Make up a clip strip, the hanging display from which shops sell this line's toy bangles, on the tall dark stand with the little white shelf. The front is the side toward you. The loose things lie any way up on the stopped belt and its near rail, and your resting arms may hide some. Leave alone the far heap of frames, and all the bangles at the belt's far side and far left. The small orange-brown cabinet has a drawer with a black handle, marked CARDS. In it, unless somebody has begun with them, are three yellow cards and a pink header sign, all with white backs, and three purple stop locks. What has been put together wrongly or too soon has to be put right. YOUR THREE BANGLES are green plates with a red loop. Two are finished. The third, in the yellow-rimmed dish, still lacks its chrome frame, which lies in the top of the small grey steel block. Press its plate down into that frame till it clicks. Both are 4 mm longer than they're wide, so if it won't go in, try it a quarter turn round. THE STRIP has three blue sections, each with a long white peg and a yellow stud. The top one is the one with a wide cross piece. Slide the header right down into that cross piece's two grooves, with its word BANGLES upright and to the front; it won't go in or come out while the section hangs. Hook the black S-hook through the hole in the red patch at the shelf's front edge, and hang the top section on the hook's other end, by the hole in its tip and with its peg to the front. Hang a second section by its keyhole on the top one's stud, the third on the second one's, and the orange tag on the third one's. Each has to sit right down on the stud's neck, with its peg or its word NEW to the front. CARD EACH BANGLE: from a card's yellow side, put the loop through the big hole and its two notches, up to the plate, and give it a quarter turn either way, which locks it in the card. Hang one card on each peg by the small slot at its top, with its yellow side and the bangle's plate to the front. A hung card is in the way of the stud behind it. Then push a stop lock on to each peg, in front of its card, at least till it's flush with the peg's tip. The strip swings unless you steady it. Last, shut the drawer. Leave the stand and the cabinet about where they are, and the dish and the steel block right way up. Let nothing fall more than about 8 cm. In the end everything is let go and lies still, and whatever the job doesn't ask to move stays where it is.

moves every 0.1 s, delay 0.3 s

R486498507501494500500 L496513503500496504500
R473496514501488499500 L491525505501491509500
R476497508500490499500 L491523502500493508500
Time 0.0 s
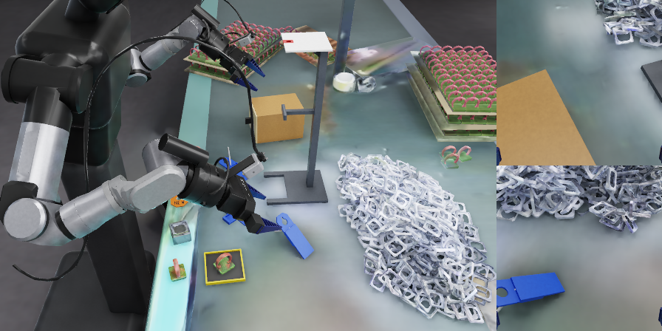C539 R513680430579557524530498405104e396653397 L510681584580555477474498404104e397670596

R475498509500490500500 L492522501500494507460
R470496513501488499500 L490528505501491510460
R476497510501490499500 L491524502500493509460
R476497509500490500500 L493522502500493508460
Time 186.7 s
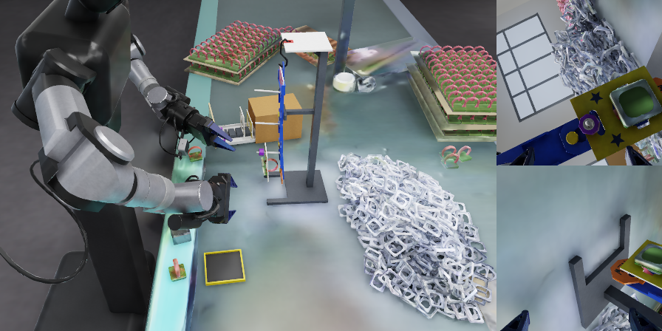C539 R487711471530570565505430572065e433614390 L486699519577519439513589544060e391662607

R478507477486496501500 L493498501510509494500
R482506481489497501500 L494499501508507496500
R483505482489496501500 L494498501509507496500
R478508475486495501500 L493498501511509495500
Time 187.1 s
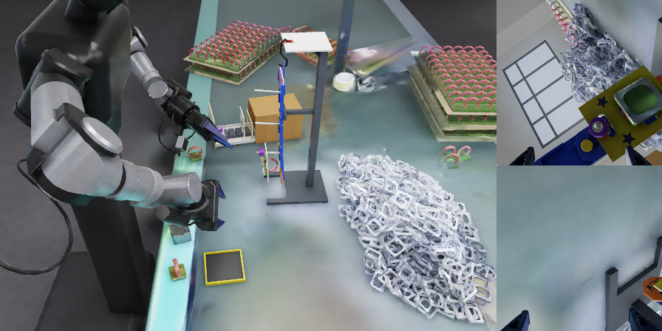C539 R479715461526582552501446584065e430608389 L483699520571523433525580555060e393657612

R483505481489496501500e488498495 L495497502508507496500
R482505482489495502500e489500495 L495497501508507495500
R479506477487494503500 L493498501510510493500
R484505483490496502500 L495498501507507495500
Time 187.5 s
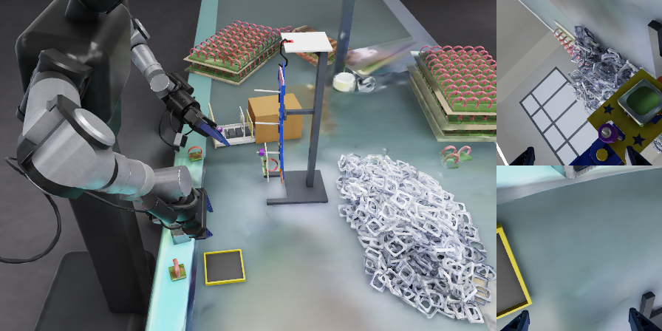C539 R471717453522590539496461592065e428605388 L480698520565529430535571561060e395652616

R484505483490495503500 L494499501508508496500e502492505
R479507477487492504500 L492498501511510494500
R486504484491495503500 L496498503507507495500
R487503487493495503500e495503498 L496498502506506496500e509488507
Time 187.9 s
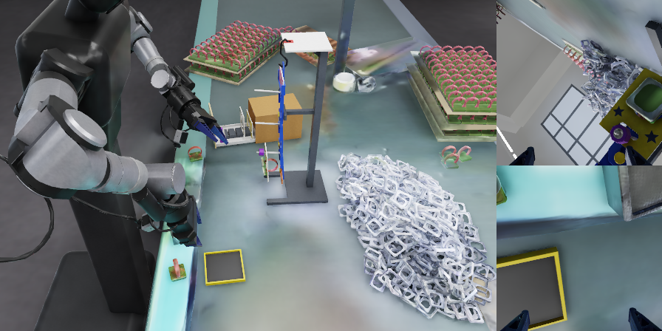C539 R464720445516596525489477597065e425604387 L477698520558533426548559564060e397648619

R486504484492493504500e495504498 L494499501508508495500
R486504484492494504500 L494499500507508495500
R493502491495497502500 L497499500504505497500
R493502494496497503500 L498499500503504498500
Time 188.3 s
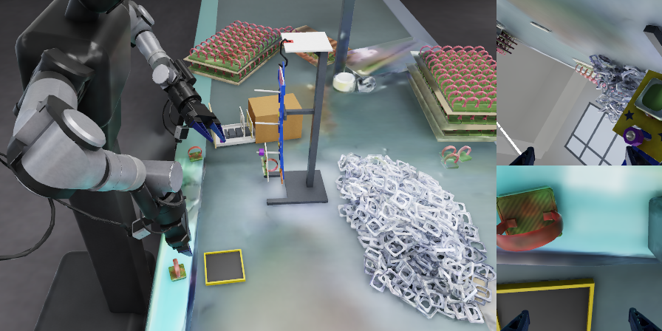C539 R457722438509599513481489598065e425604387 L475698522552538424559547565060e400643622

R492502493496496503500 L497499500504504497500e503495502
R493502493496496502500 L497499500504504497500e501496502
R494502494497497502500 L498498500503503498500
R495501496498497502500 L499499500502503499500
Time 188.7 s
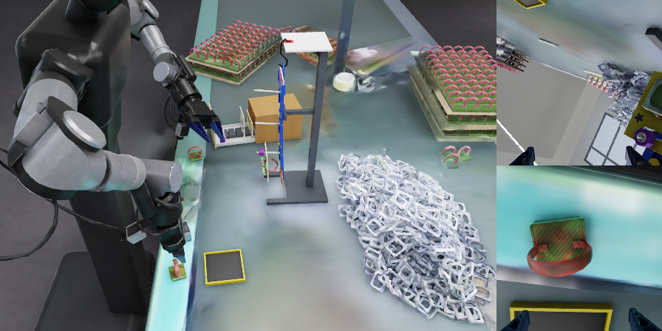C539 R454723434505600506476496597065e425605387 L473698522549541423566540563060e403639624

R496501495497498502500 L499499500502502498500
R496501495497498502500 L499499500502502498500
R495501496498498502500 L498499500502502499500
R496501496498498501500 L499499500502502498500
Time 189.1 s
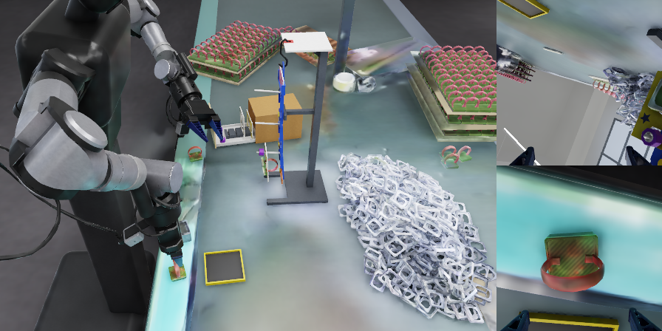C539 R452724432502600502472499596065e426605387 L472697522547543423569536562060e404637624

R498501498 Le505496501
Le506496501
hold
hold
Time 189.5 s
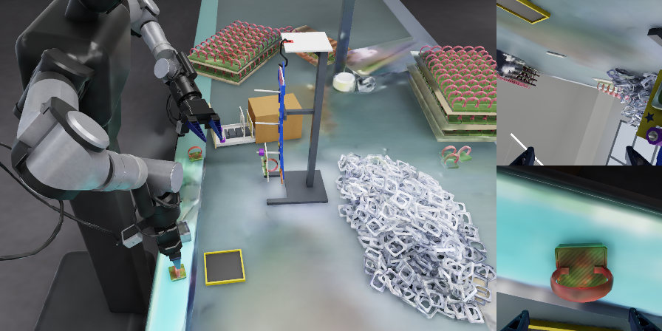C539 R451724430501600499470501595065e426605387 L472697522546544423571534562060e404636625

hold
hold
hold
R500493500500492501500 L500502496504504495500
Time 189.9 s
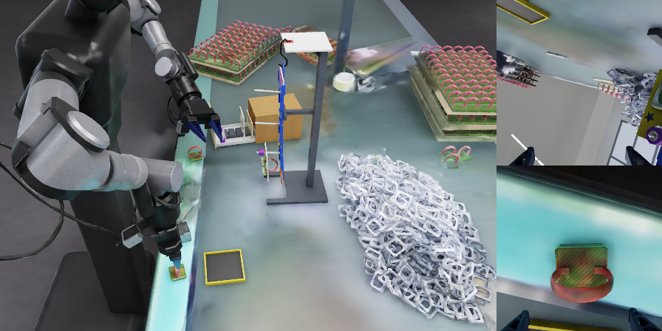C539 R451724430501600499470501595065e426605387 L472697522546544423571534561060e405636625

R500486500500484501500 L499504492507508490500
R503483498500482499500 L498506491509508489500
R501485499500482499500 L498506491510507489500
R501488500500482500462 L500505493511506489500e475530487
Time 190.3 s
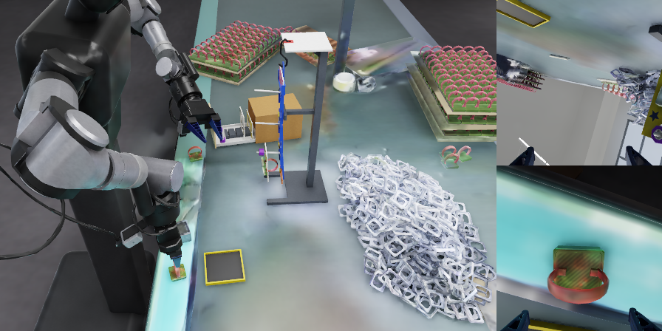C539 R451721431500600499458500591065e425604387 L471698520544545422577525558060e404639624

R501490500500482500462 L501503494510506489500
R502492499500482499476 L499504492510507490500
R501494499500482500494 L498504491511507491500
R501496500501483500500 L498503491511507491500
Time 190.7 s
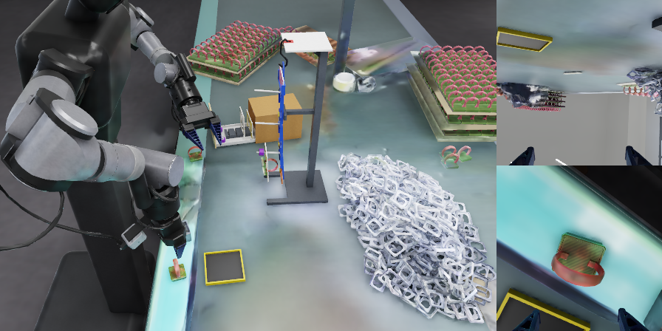C539 R451716431500600499433501575033e423600386 L471701517543550425586502551060e398648619

R502497498500483499500e495501498 L499503491511507491500
R502498498500482500500 L499503491512508491500
R501499499500482500500 L498502491512508491500
R503500499500483499500 L498501494506505495500
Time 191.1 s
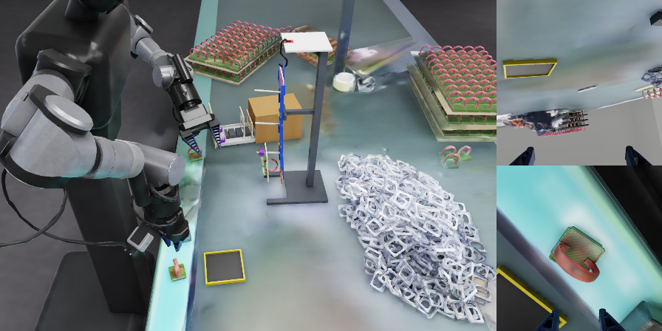C539 R451715431500600500415501553028e422598386 L470703514542557430590482540060e398653616

R502501500500482500500 L499499496
R501503500500482500500 Le497503497
R502504500500482500500 Le496503498
R502506500501482500500
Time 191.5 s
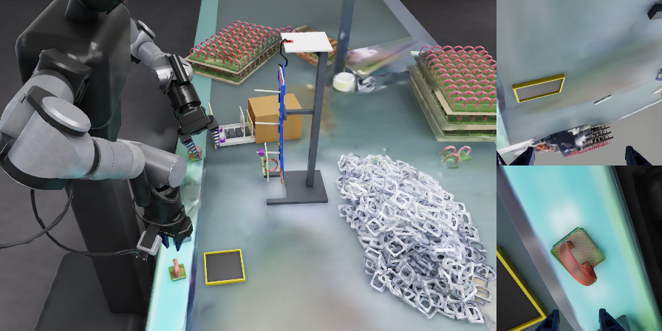C539 R451715431500600500404500527028e422599386 L469703512542561433591471531060e400656613

R502507500501482500500
R500510500500483500500
R500511500500486500500
R500509500500490500500
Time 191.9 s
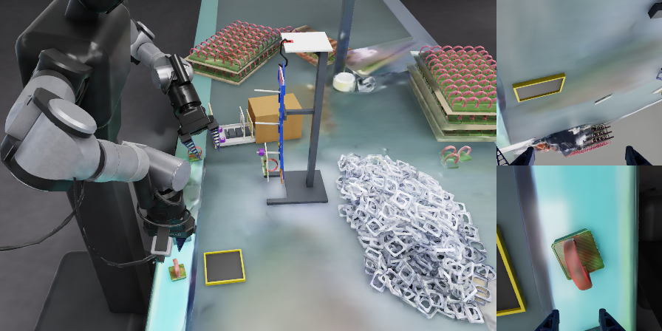C539 R451717430500600500400500498028e424600387 L469704511542561433591471531060e399656613

R501507499500492500500
R501506500500493500500
R500506500500494500500
R500506500500494500500
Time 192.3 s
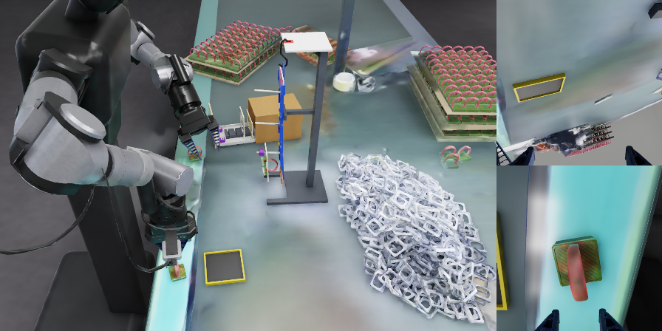C539 R451721431500600500402500480028e426603387 L469704512542561433591471530060e399656613

R500506499500494500500
R501505500500495500500e499507499
R501503500e498506499
hold
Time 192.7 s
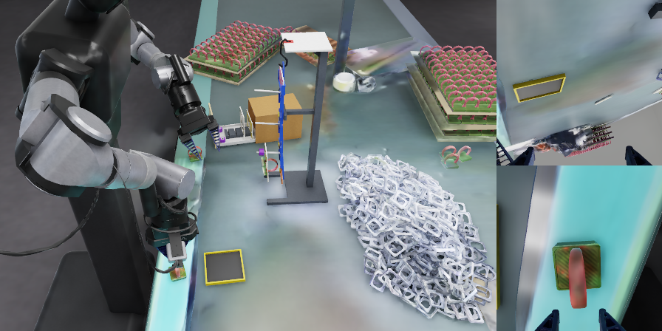C539 R451723431500600500404500471028e428604388 L469704512542561433591471530060e399656613

hold
hold
R501510500
R501518500
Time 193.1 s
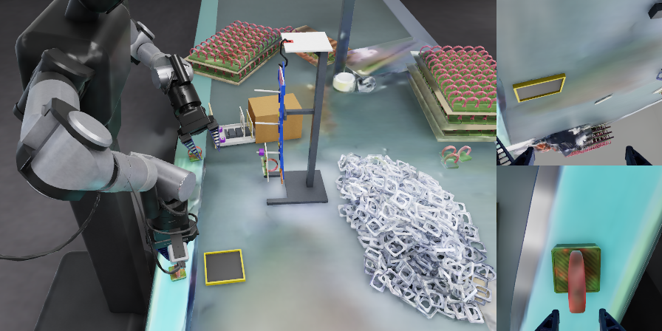C539 R451724431500600500405500469028e428607388 L469704512542561433591471531060e399656613

R499518499
R499511499
R499509499
R499510500
R499509500
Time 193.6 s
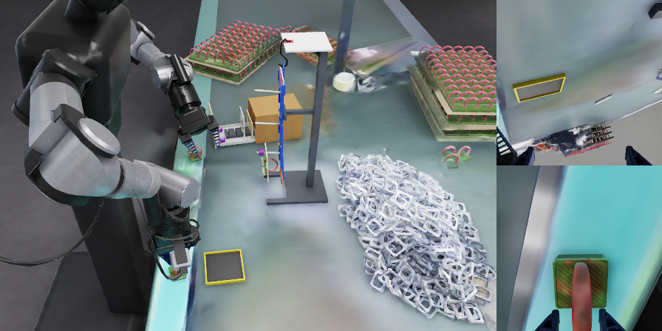C539 R451730431500600500405500469028e430610389 L469704512542561433591471531060e399656613

R499507500
R500506499
R499507499
R499507500
